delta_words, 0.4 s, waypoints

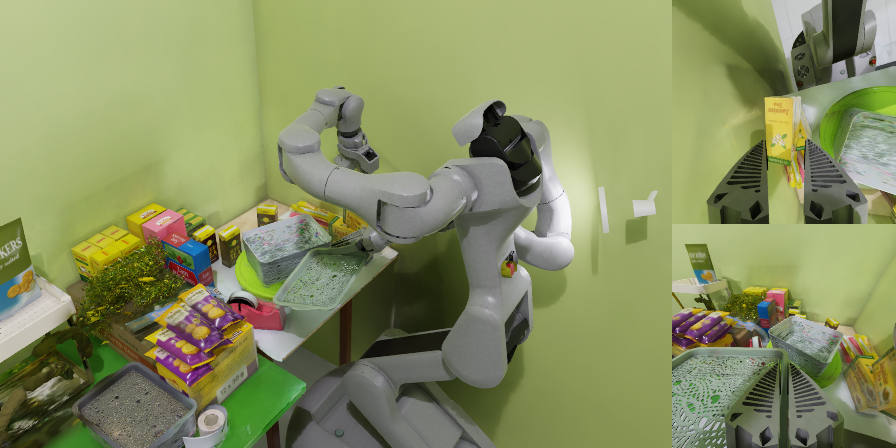R -2 926 1239, -76 57 31, 37 0 93, 12. L 65 893 1485, 12 95 28, -74 27 -61, 66. Camera 1163, 0 56 83, 100 0 0

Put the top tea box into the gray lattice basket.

R right 0 close 12 L right 13 down 2 away 6 tipnear 1 cw 3 tipleft 2 open 1
